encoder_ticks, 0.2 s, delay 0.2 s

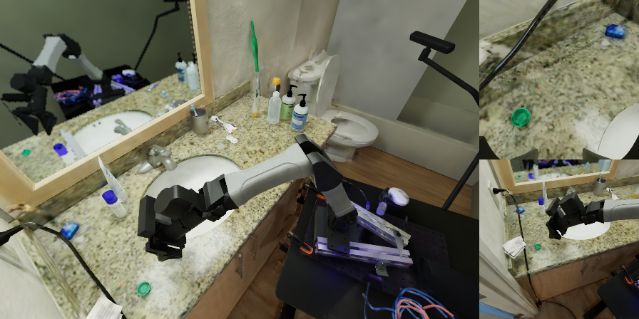R joints 30 122 101 -17 0 0, 498 286 64, 68 40 -62, 50 -86 0, 54. Camera 224 480 671, 20 -68 -70, -96 -28 0
2386,3439,3199,1851,2043,2046,54

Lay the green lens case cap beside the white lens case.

2464,3472,3240,1847,2053,2047,54
